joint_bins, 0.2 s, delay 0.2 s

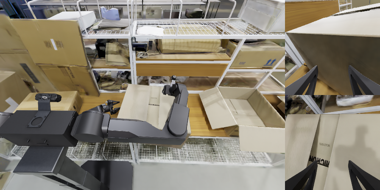R joints -8 83 5 -69 -103 25 62, 403 -593 367, 57 32 -76, 9 -94 -32, 57. L joints 25 0 -58 84 10 -6 -14, 396 -216 219, 48 -87 -13, -87 -45 -20, 56. Camera -268 -427 1014, 70 2 -71, 2 -100 -1

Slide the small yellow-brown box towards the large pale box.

128 128 128 128 128 128 128 146 128 124 129 134 130 127 126 145
